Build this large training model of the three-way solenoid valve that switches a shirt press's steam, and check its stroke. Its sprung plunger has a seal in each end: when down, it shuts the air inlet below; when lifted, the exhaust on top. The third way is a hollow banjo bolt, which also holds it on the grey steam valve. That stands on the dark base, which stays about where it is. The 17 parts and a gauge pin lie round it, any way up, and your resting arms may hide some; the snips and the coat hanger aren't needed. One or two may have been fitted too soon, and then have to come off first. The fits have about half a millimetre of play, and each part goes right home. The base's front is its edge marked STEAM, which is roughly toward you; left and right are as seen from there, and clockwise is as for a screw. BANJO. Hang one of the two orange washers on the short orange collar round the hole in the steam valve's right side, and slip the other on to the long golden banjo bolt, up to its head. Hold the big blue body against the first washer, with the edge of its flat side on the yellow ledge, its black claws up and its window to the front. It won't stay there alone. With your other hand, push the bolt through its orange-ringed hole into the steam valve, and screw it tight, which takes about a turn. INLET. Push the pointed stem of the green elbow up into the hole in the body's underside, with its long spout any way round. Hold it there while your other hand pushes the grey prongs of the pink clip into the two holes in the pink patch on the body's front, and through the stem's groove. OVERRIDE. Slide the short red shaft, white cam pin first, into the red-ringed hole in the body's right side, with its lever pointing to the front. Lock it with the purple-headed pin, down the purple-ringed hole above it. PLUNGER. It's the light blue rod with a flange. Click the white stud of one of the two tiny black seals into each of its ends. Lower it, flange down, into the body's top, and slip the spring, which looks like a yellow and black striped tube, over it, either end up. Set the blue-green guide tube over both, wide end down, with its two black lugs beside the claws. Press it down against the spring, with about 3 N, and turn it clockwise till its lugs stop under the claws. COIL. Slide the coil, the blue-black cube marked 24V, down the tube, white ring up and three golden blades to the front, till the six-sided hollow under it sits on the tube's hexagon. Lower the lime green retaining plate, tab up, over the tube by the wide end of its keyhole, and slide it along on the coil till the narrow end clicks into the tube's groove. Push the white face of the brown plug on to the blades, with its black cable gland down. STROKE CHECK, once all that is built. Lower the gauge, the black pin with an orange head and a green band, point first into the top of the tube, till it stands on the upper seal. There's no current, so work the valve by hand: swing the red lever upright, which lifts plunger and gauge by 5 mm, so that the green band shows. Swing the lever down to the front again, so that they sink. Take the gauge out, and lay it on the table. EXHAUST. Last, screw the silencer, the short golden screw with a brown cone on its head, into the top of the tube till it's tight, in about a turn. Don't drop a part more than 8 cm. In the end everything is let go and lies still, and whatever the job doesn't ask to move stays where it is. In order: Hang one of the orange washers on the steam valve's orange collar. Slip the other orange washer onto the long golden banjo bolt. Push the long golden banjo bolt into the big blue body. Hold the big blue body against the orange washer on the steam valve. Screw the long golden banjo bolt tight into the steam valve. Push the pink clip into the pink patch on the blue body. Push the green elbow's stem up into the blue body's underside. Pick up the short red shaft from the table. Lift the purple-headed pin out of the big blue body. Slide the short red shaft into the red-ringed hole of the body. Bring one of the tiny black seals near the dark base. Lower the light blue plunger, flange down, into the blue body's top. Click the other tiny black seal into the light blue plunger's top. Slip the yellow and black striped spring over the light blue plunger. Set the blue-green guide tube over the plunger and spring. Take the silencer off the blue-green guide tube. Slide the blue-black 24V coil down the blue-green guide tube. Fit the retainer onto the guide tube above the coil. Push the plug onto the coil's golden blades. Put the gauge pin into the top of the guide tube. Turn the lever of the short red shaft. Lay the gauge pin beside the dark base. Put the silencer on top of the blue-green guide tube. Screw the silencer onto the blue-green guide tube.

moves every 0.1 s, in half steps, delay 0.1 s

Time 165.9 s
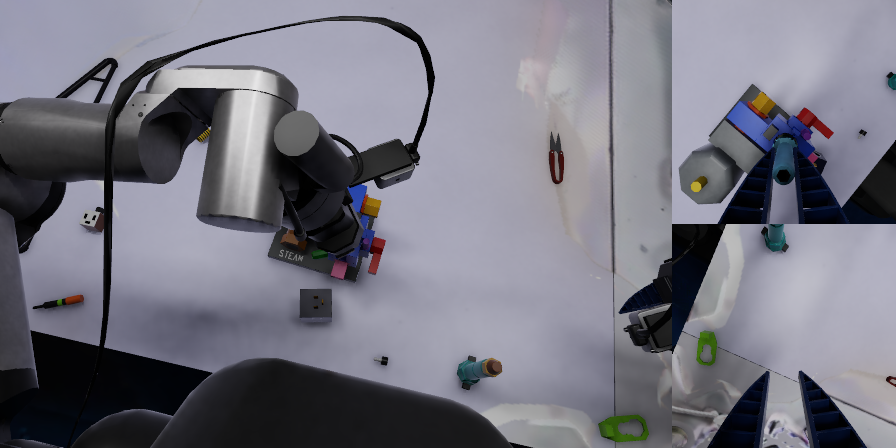C569 R598653270482598503472492596029e609572204 L506647303531594515542500409018e420591294

L500512500
L500514500
L499508498
L499508498
L500510500
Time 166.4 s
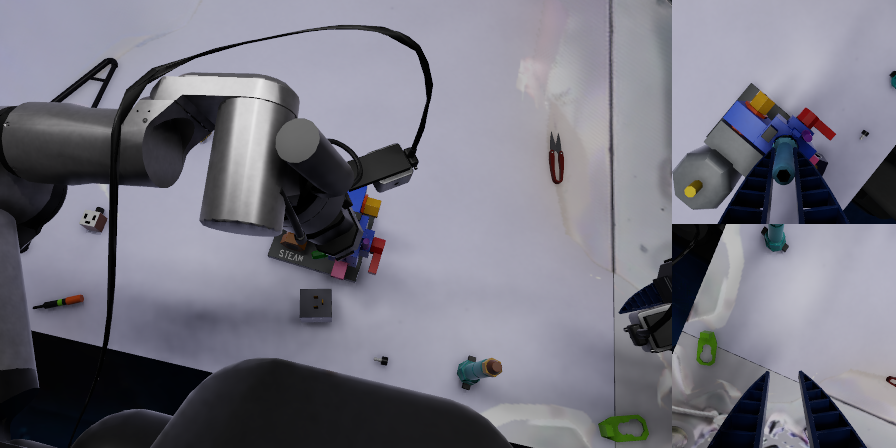C569 R598653270482598503472492596029e609572204 L506649303531594515543501409018e420592294

L499512498
L499510498
L499510498
L500500500
hold
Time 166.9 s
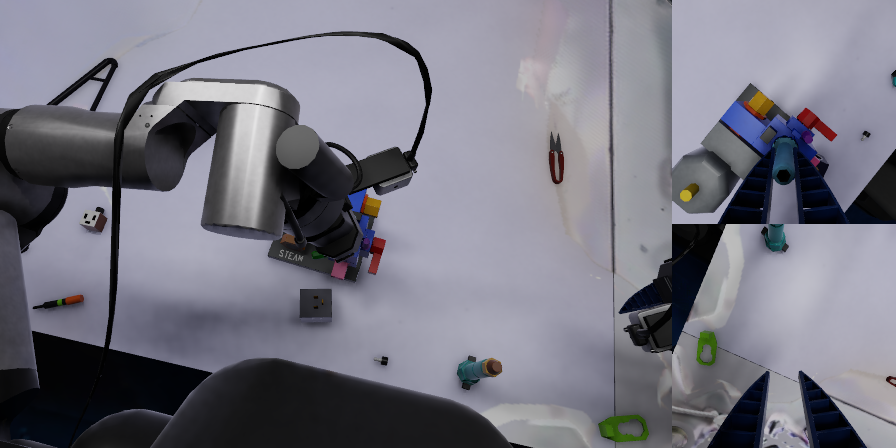C569 R598653270482598503472492596029e609572204 L506650303531594515543500409018e420592294

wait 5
L500504500
L500508500
L500510500
L500510500
L500510500
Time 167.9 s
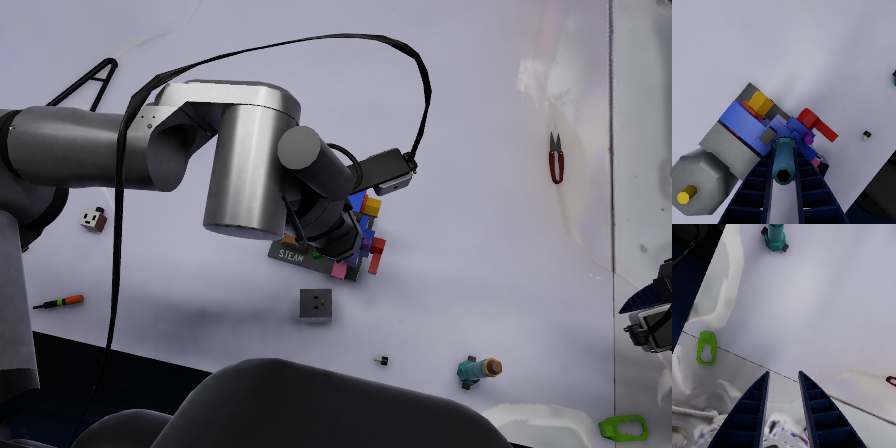C569 R598653270482598503472492596029e609572204 L506651303531594515542500409018e420593294

L500512500
L500512500
L500510500
L500506500
hold
